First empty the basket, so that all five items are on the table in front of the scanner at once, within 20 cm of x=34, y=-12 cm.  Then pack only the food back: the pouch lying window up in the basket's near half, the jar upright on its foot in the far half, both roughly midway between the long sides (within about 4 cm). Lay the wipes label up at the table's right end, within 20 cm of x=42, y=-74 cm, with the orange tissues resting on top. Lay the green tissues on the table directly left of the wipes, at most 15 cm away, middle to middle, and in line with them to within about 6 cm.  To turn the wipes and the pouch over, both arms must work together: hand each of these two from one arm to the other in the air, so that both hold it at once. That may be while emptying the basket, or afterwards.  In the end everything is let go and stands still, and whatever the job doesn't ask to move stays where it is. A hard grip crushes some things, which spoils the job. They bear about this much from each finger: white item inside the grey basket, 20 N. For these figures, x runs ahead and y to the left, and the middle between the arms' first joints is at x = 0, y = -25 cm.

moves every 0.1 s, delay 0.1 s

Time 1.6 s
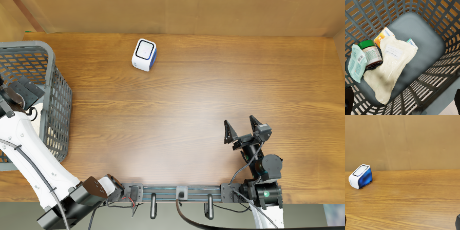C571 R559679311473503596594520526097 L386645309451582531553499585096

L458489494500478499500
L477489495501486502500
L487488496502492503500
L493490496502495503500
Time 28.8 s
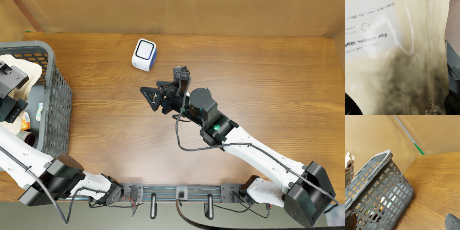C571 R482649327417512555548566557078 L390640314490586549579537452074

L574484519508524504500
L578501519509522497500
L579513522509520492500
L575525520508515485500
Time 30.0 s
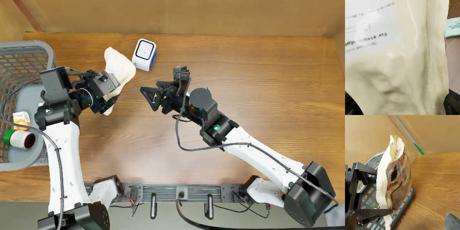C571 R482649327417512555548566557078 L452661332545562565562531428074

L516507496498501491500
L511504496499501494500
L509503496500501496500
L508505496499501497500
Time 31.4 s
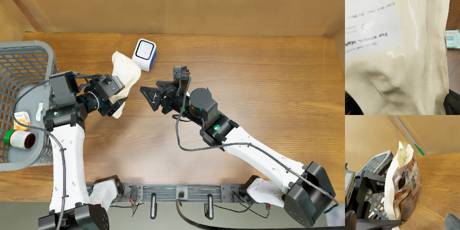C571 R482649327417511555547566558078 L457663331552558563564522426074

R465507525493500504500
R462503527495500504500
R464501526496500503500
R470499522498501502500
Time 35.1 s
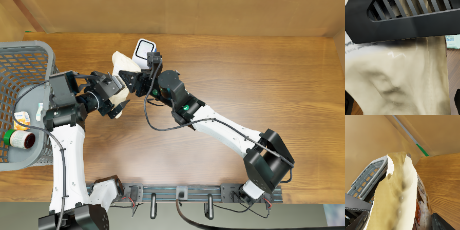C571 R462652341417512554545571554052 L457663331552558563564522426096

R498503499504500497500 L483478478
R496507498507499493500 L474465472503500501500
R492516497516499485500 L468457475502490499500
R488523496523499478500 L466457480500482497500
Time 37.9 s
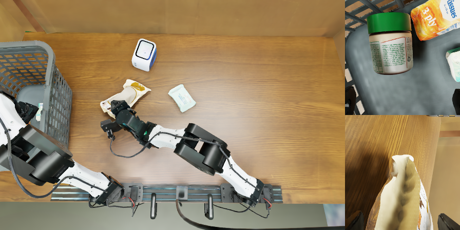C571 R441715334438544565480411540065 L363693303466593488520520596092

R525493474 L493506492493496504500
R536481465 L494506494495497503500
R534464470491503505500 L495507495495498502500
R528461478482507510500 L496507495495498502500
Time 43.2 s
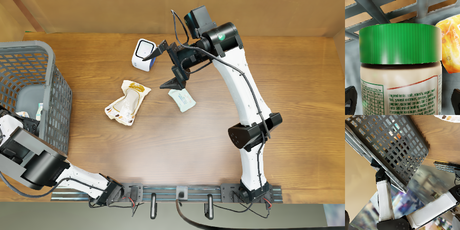C571 R485643334414548483548564439091 L354712297458591497516511598089

L497505499500500500490
L497505499500500500490
L497505499500500500490
L498505499500500499490
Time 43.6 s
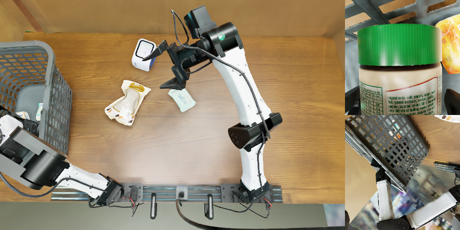C571 R485643334414548483548564439091 L353713297458591497516511598072

L499504499500500499490
L500496501500500499490
L501488502501501500490
L502477502501501500495
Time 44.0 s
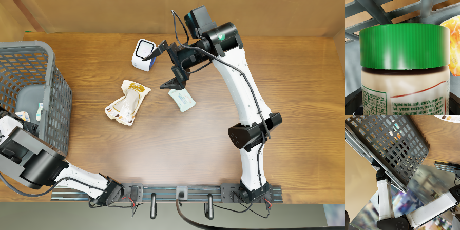C571 R485643334414548483548564439091 L353713297459591497516511598066

L503465503501500501495
L501459504502500502495
L497453507504500506505
L491456509505500508500
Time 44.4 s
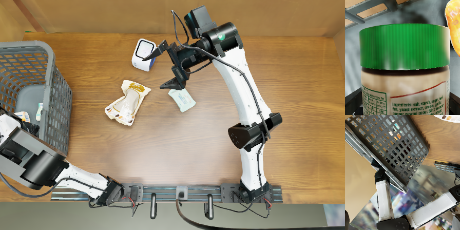C571 R485643334414548483548564439091 L357712294466594493518514598066

L489459509505500509500
L490465508504499508500
L492469507504499507500
L491469507504499508500
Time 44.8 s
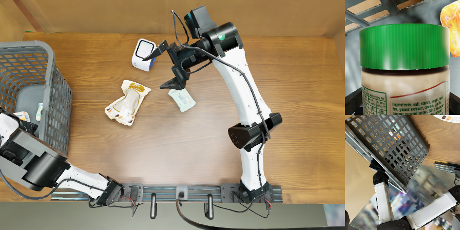C571 R485643334414548483548564439091 L357709295465594494518513598066

L490469507504499508500
L491472506503499507500
L495482504502499505500
L499494501
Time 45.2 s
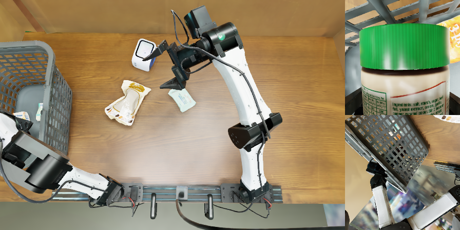C571 R485643334414548483548564439091 L354702296460592497517510598066

L501502500
L501503499
L501503499
L501503499
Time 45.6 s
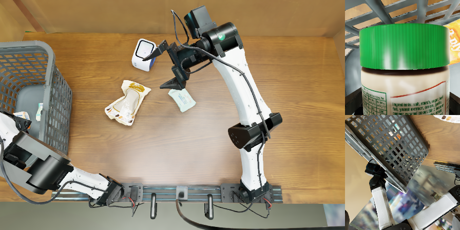C571 R485643334414548483548564439091 L354701297458591498516510598066

L501503499
L501503499
L501503499
L501503499
L501503499
L502503499
L504495501501504499500
L507488503502507499500
L512471507506513499500
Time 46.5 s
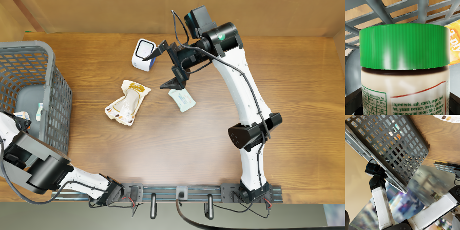C571 R485643334414548483548564439091 L354701297458591497516510598066

L517456511509518500500
L522437517513526502500
L524426522515532503500
L527418527517537505500
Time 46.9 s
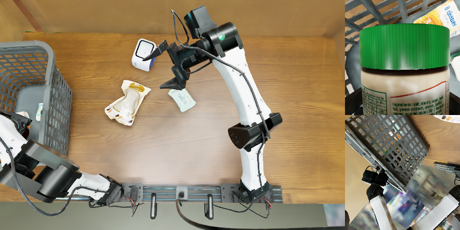C571 R485643334414548483548564439091 L361689298461592510533504594066

L528415530519539507500
L533418529519541508500
L537422529519543509500
L544430529518544511500
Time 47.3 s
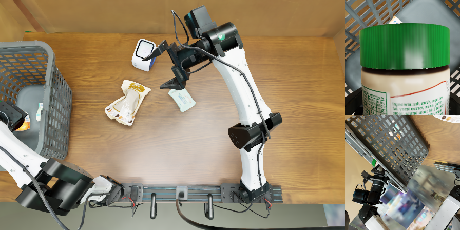C571 R485643334414548483548564439091 L371665304465586536563493577066

L550435529518545513500
L558447529517545515500
L563455530517546516500
L572470531515547517500
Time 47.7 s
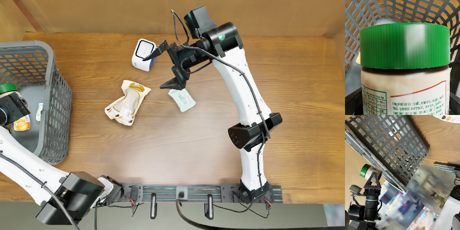C571 R485643334414548483548564439091 L387645311476574563591495541066

L577485529514548516500
L579499528513548517500
L581506527513548519500
L584512525514548520500
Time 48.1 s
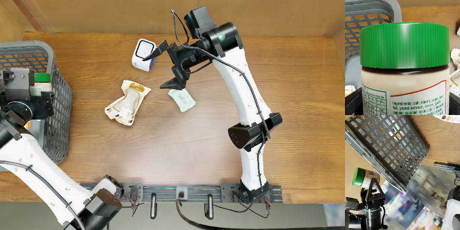C571 R485643334414548483548564439091 L407643318492564577600510502066

L586516522515548521500
L585521519515546521500
L584525517516545522500
L575524514515540521500
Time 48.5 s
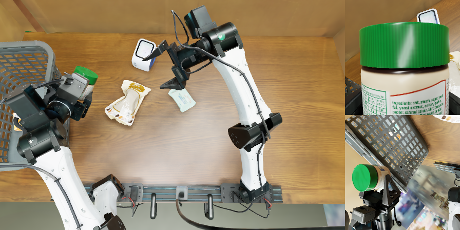C571 R485643334414548483548564439091 L434649326517552584584537460066

L567524511514536519500
L549518507511527515500
L536514504509520512500
L520507502506512507500
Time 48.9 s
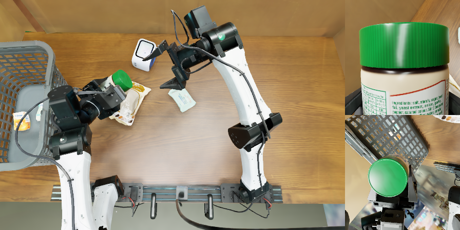C571 R485643334414548483548564439091 L454657329537545581557558442066

L511502501504507504500
L505500500502504501500
L505499500502504500500
L505499500502504500500
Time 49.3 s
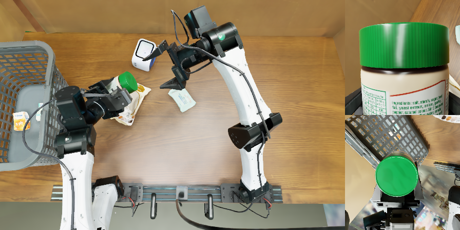C571 R485643334414548483548564439091 L457658330539544581551562441066

L505500500502504500500
L505500499501504499500
L505500499500503499500
L504499499
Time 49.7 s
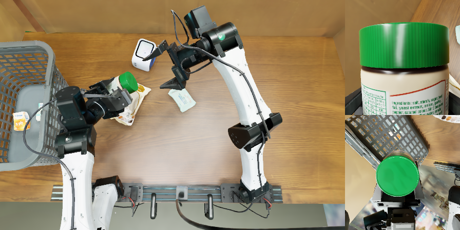C571 R485643334414548483548564439091 L457658330540543581550563441066

L502499500
hold
hold
hold
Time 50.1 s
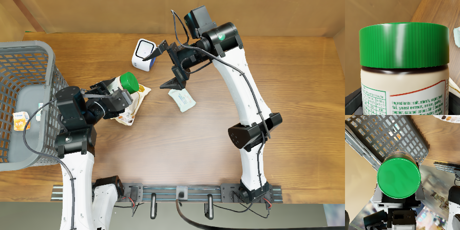C571 R485643334414548483548564439091 L458658329542543580550563440066

hold
R493503499500500501500
R487506498499499502500
R477512493497498501500
R469510486497498502500
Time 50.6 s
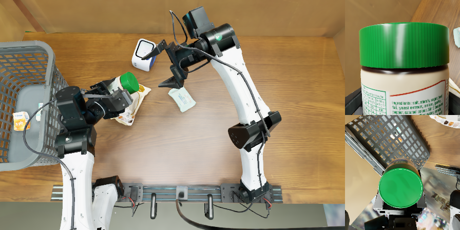C571 R483646337413547484547565440091 L458658329542543580550563440066

R464511481497498501500
R467510478496499500500
R476502481
R482497483
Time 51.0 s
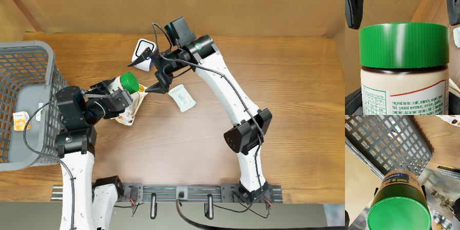C571 R471654335413546481547564440091 L458658330542543580550563440066

R485494485
R486494485
R491492486501500500495
R497490488501500500495
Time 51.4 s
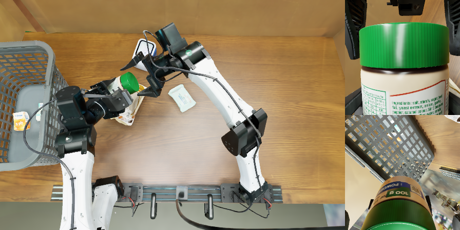C571 R465656333413546481547563439091 L458658330542543580550563440066

R500488491502500501490
R501488491502500501490
R500487491502500501490
R501486491502499501490
